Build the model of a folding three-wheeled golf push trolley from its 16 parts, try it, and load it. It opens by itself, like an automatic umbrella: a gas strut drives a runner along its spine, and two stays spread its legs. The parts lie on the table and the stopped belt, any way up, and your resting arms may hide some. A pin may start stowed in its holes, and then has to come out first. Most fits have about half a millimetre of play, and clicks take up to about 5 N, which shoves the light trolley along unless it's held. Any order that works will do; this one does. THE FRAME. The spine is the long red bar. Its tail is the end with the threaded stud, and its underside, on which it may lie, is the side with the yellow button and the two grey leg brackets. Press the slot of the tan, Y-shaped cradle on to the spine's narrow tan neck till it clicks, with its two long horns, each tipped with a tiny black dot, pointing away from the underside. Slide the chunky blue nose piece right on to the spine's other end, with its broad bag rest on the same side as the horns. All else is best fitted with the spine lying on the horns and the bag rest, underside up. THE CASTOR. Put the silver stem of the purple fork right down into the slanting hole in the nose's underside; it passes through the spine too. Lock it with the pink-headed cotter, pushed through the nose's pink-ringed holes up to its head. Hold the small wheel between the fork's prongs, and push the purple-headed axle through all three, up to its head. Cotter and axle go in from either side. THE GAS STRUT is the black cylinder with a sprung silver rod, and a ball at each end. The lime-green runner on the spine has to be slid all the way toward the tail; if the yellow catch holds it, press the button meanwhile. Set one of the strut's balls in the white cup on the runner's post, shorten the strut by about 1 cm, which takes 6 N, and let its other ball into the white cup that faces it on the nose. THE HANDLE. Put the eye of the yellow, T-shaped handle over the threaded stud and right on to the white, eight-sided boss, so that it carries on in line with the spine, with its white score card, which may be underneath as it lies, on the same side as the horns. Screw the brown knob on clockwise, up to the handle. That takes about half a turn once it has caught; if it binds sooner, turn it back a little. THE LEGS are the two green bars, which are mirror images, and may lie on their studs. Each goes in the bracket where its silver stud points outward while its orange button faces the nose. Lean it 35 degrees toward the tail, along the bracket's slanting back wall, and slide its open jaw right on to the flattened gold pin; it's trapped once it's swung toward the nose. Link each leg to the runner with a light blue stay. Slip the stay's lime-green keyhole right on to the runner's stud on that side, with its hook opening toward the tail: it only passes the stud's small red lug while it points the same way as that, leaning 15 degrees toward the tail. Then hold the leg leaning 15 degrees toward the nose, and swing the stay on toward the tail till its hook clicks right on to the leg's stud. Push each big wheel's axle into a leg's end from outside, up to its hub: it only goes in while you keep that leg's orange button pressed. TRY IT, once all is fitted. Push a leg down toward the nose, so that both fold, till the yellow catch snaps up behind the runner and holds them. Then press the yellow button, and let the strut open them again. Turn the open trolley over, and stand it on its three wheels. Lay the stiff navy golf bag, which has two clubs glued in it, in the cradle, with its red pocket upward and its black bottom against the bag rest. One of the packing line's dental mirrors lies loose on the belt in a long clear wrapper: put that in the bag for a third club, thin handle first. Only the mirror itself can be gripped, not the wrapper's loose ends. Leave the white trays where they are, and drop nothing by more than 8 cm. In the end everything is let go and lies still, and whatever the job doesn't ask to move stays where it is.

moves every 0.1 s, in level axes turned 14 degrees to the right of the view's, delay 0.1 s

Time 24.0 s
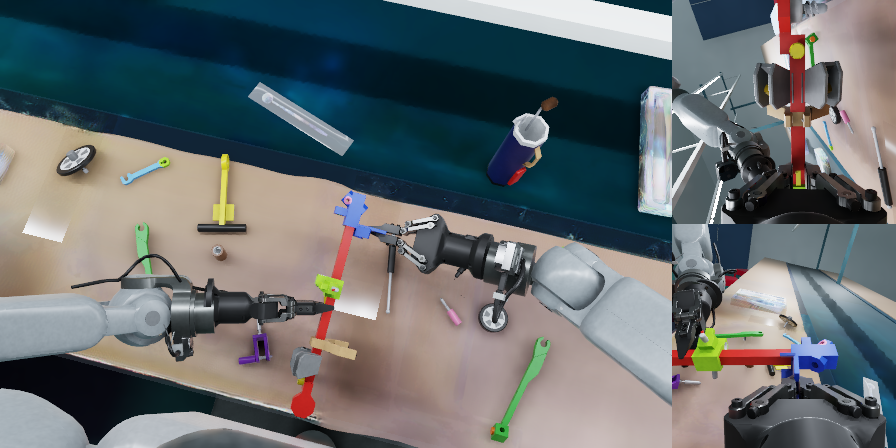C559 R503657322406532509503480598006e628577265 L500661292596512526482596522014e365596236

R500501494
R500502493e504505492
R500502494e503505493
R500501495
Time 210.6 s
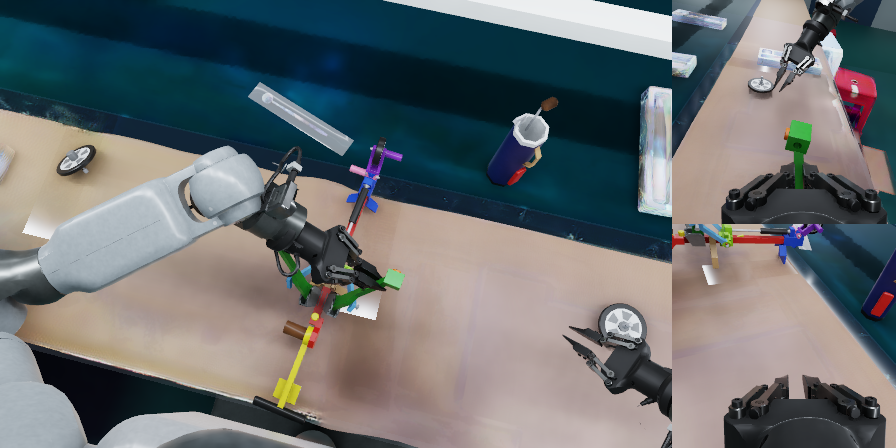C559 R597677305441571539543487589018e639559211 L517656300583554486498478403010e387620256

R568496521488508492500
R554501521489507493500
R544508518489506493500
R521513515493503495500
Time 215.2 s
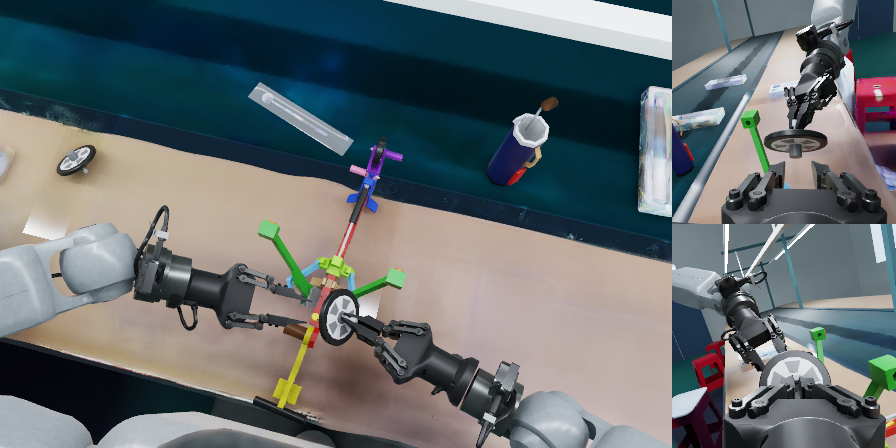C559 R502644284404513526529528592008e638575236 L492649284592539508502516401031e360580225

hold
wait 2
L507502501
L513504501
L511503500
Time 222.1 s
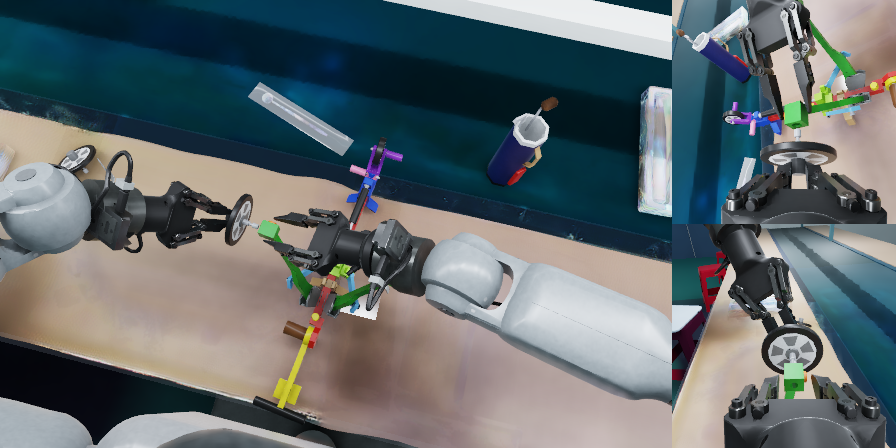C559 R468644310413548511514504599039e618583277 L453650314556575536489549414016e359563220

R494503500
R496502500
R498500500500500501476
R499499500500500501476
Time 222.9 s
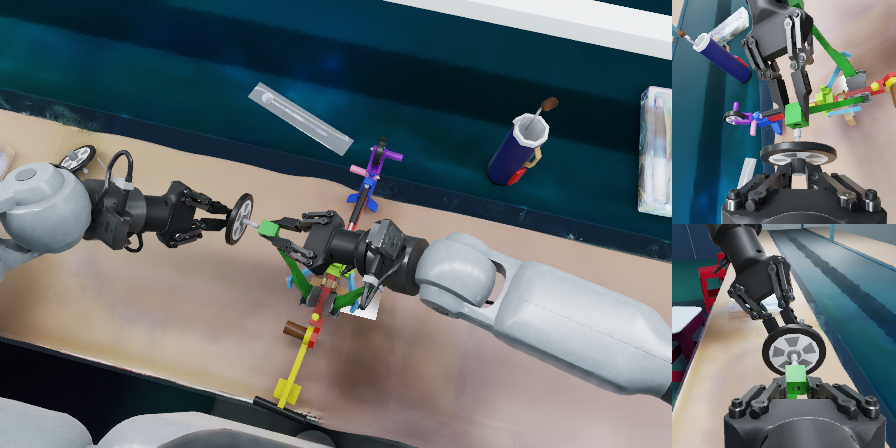C559 R466645310412547511514504599023e617584278 L454649315556575536489549414016e359564220

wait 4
L501500500
L502500500
L504500499
L505499499
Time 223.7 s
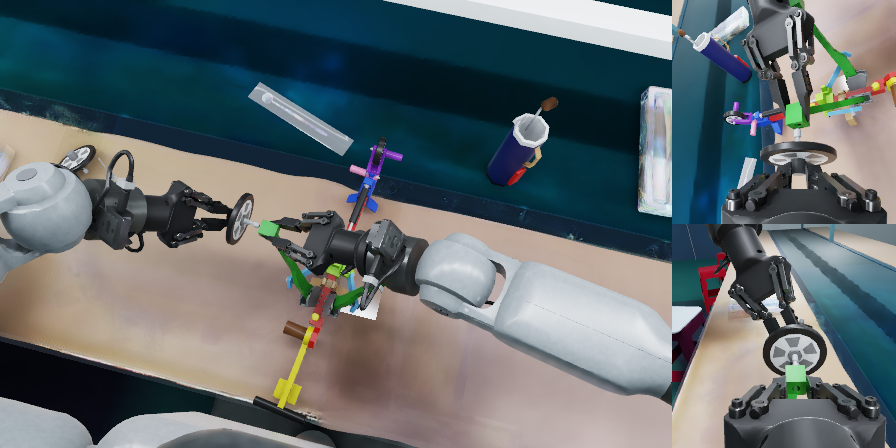C559 R466645310412547511514504599023e617584278 L454649315556575536489549414016e359564221

L507499498
L509499498
L510500498
L512499497
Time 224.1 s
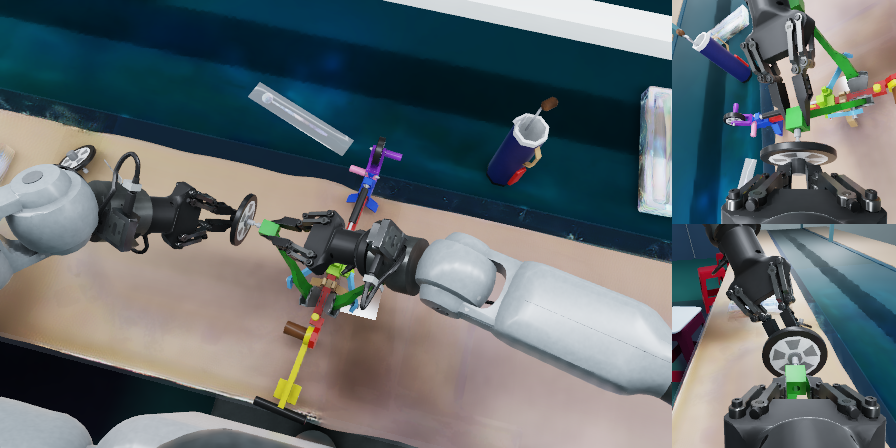C559 R466645310413547511515504599023e617584278 L455649315555575536489550414016e359567221

L512499496
R499499498 L514498495
L508499497
L506499498
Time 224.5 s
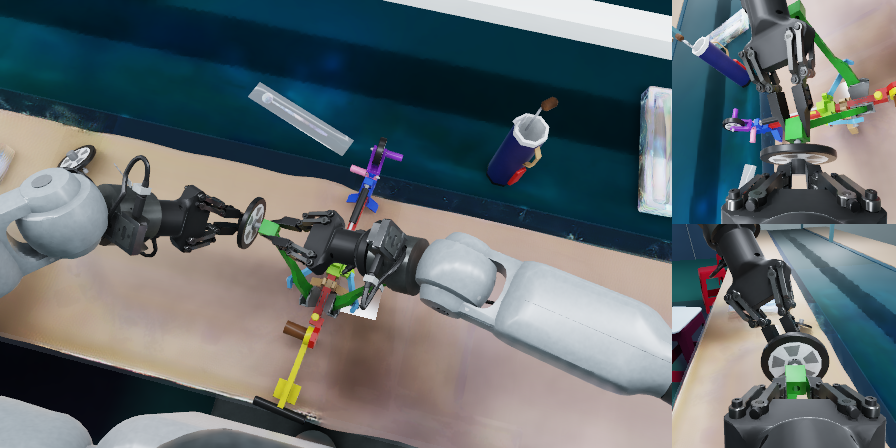C559 R466645310412547511514504599023e617584278 L459649314556575536489549414016e359570222

L506499498
L507499498
L507499498
L506499497
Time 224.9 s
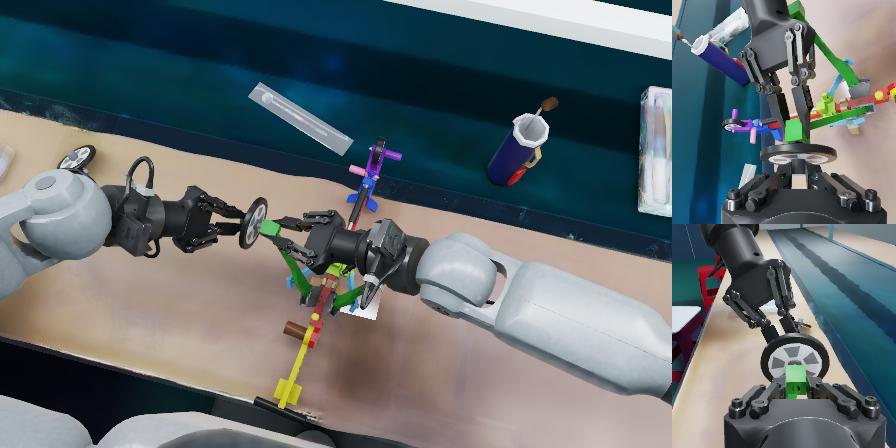C559 R466645310413547511515504599023e617584278 L459649314555575536489549414016e359572223

L506499497
L506499497
L506499497
L506499497
L506499497
L506499497
L506499497
L506499497
L506499497
L506499497
L506499497
L506499497
L506499497
L506499497
L506499497
L506499497
L506499497
L506499497
L506499497
L506499497
L506499497
L506499497
L506499497
L506499497
L506499497
L506499497
L506499497
L506499497
L506499497
L506499497
L506499497
L506499497
L506499497
L506499497
L506499497
L506499497
L506499497
L506499497
L506499497
L506499497
L506499497
L504499498500500501490
L501499499501499504490
L503498498501500503490
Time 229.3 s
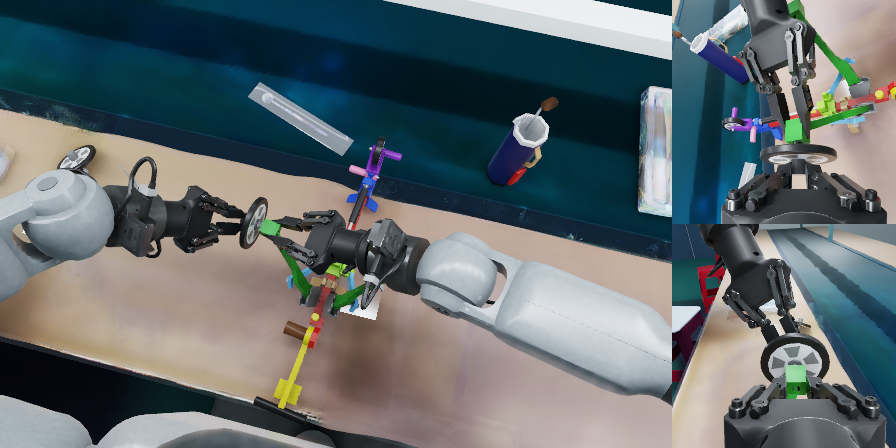C559 R466645310413547511515504599022e617584278 L459649314553576537489549414016e359573223

L504498497
L505500498
L505502500
L504501502
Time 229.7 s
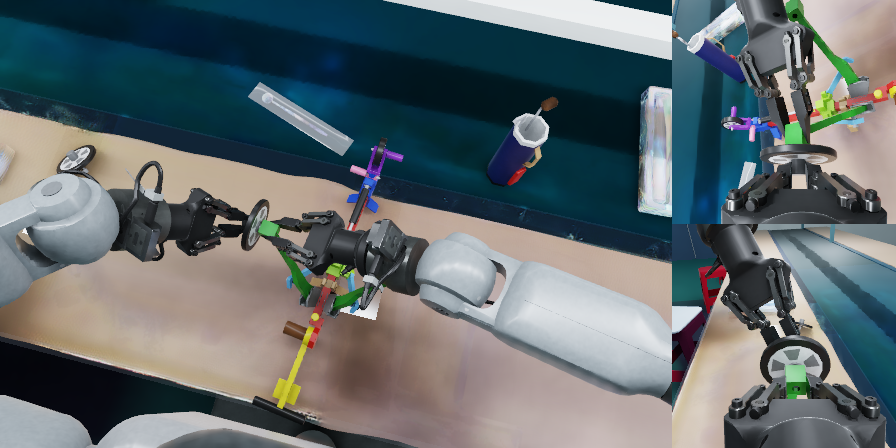C559 R466645310412547511514504599023e617584278 L460649314552577537488550414016e359574224

L504499502
L503498501
L503498499
L504499499
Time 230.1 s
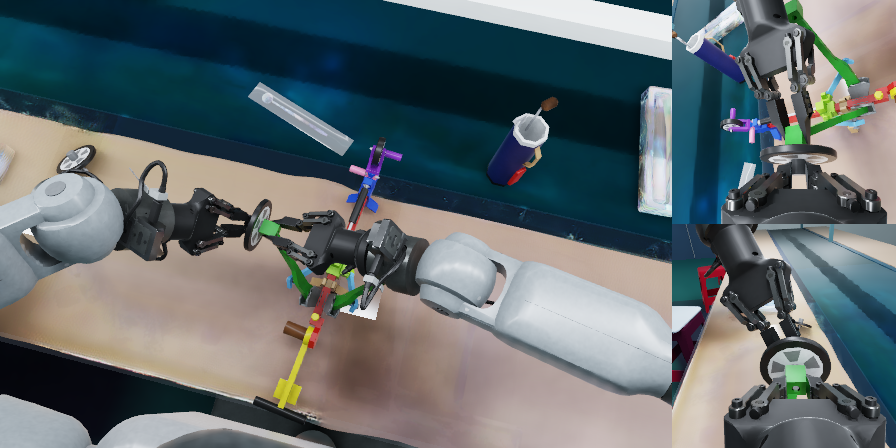C559 R466645310413547511514504599022e617584278 L461649314552577537488549414016e359576225

L505500500
L505500500
L504499499
L504499498
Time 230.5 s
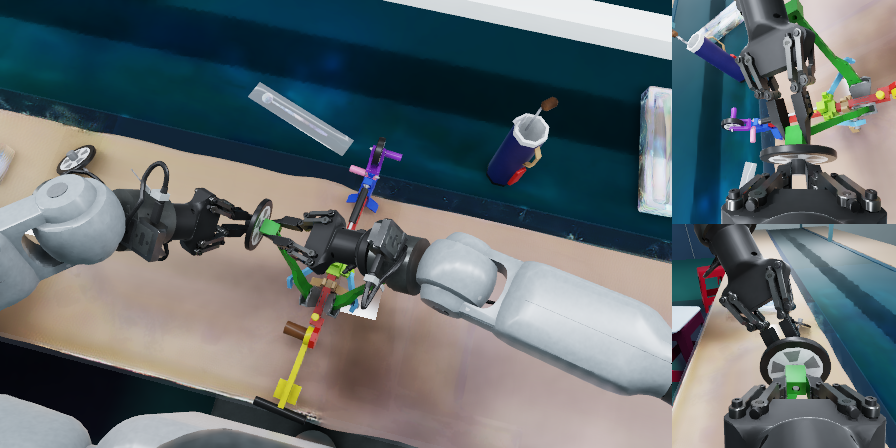C559 R466645310413547511515504599022e617584278 L461649314551577537488550414016e359577225

L504499499
L504499499
L504500498
L504500498
L504499499
L504499499
L504499499
L504499499
L504499498
L504500498
L504500499
L504499499
L504499499
L504499499
L504499499
L504499498
L504500498
L502500499
L500501501
L500501501500500500514
L501500500500500500510
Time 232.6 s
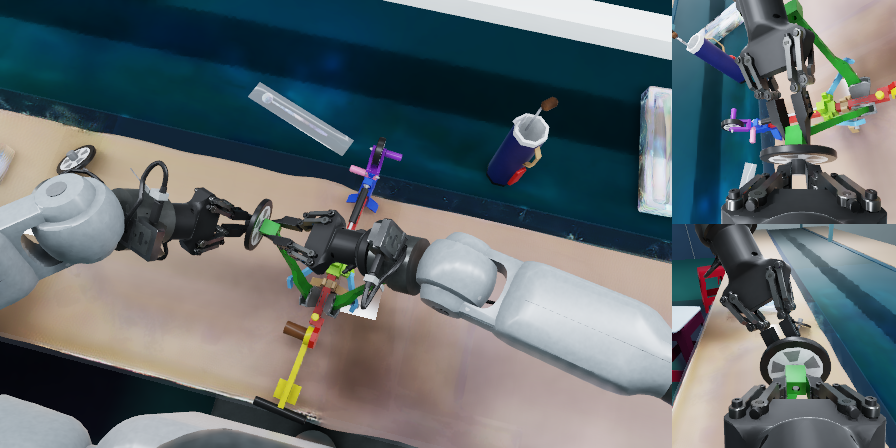C559 R466645310413547511514504599022e617584278 L461649314551577537487550414017e359577225

L501500500500500500507
R501501503
R501501503 L502500499
R501501503 L502500499
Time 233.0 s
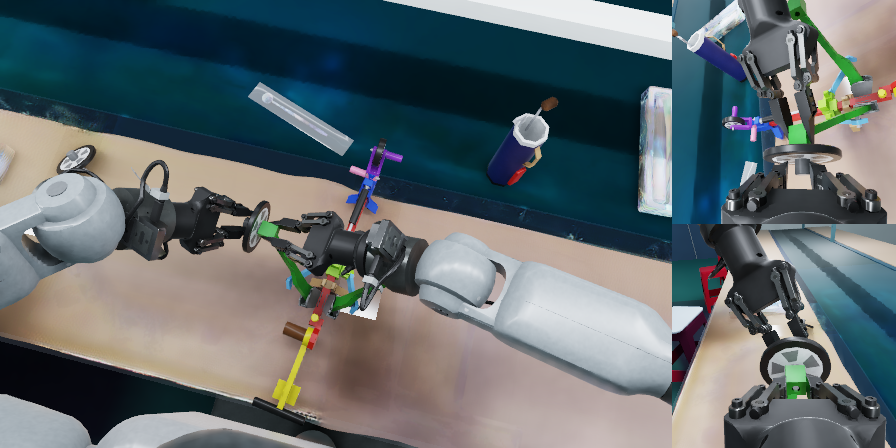C559 R466645309412547510514504599023e617584278 L461649315551577537488550414025e359576224

R501500503 L496492495
R501500503 L491484491
R501500502 L485480490
R501500502 L482480491
R501500502 L465489494504493501500
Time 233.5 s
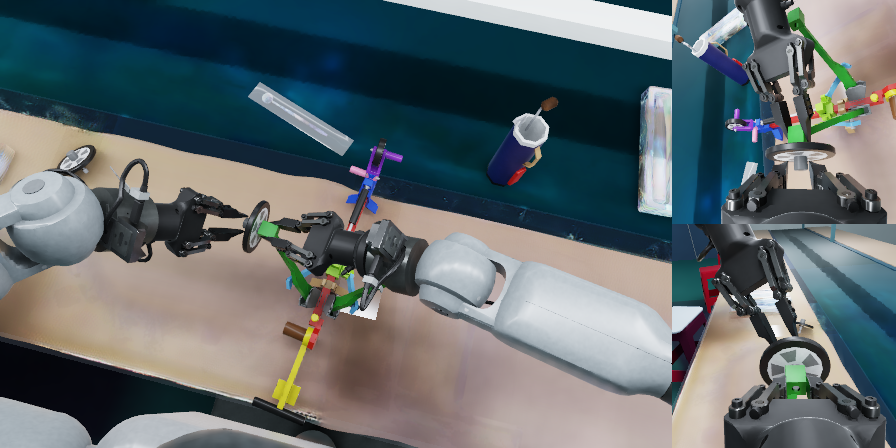C559 R466645309412547510514504599023e617584278 L457643311552577537488549414025e359562219

R501500502 L449498497508487500500
L438518495506485501500
L436529499506484500500
L435535502506484500500e508481503
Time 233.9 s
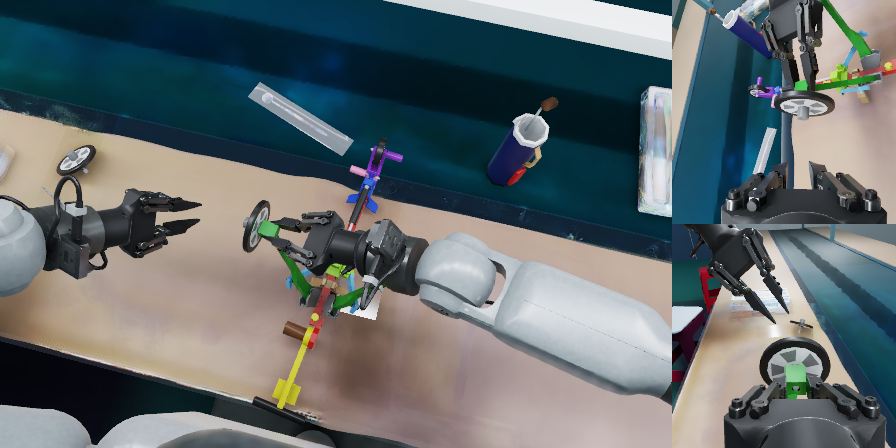C559 R466645309412547510514504599023e617584278 L438643312546571554503560420025e365535210

L435538501506485500500e501493510
L435539501506485500500
L436539502506485500500
L437538502506485500500
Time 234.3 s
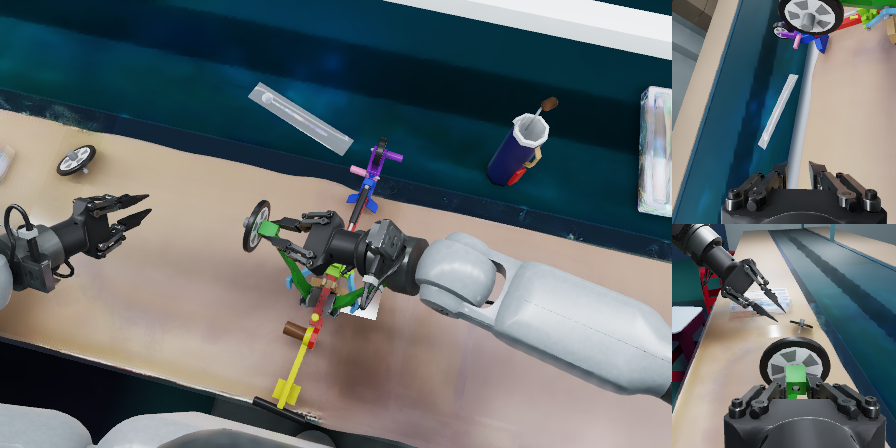C559 R466645309412547511514504599023e617584278 L412656315533563571520568430025e365534212

L436538502506485500500
L436538503506486500500
L436538504507486500500
L437537507507485500500
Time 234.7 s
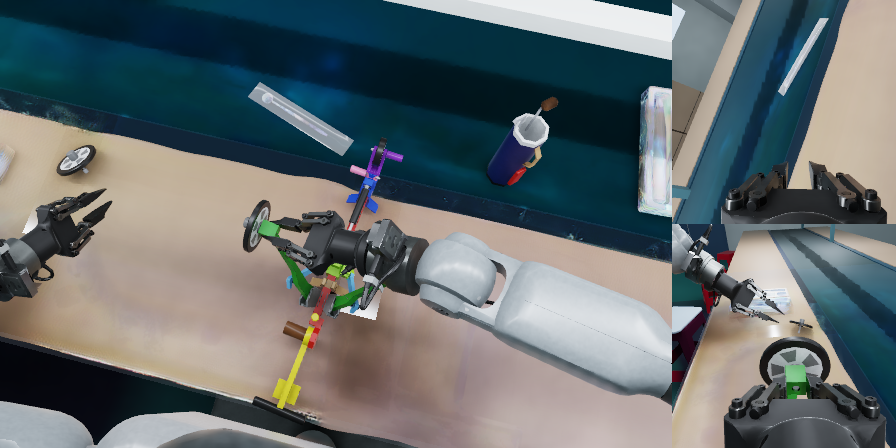C559 R466645309412547511514504599023e617584278 L388669317519553583535575444025e361546216

L439537508507485500500
L450531513506487501500
L460528516505489501500
L476518517503494501500
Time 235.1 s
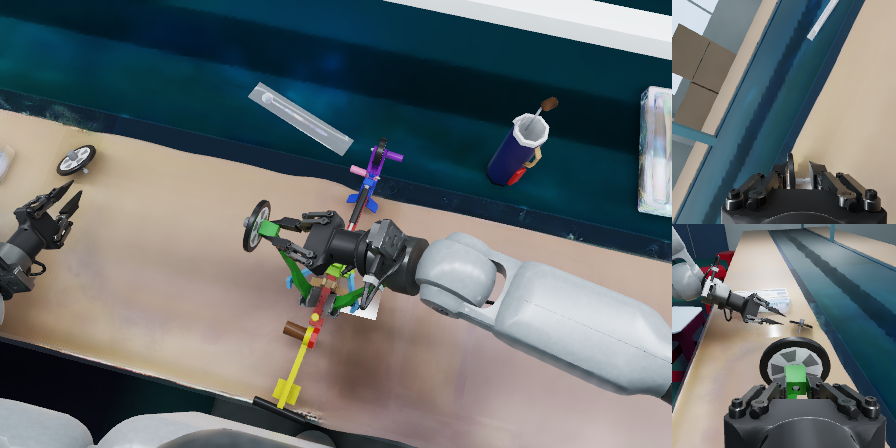C559 R466645310412547511514504599023e617584278 L367683322502545590546579460025e359562220

L486511516501497501500
L492503511
L497501504
L498500500
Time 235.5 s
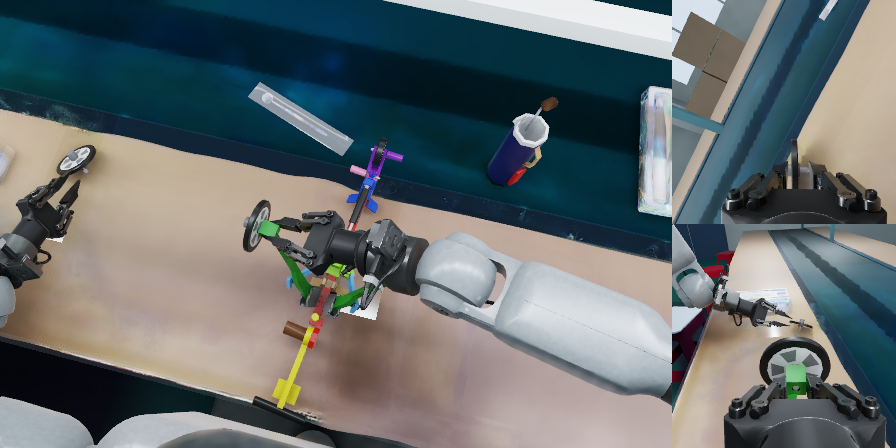C559 R466645310412547511514504599023e617584278 L362687327498543590547580463025e359569222

L498500500
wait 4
R500500500500500500514 L499502507
R500500500500500500514 L499505514
R500500499500500500511 L500506518
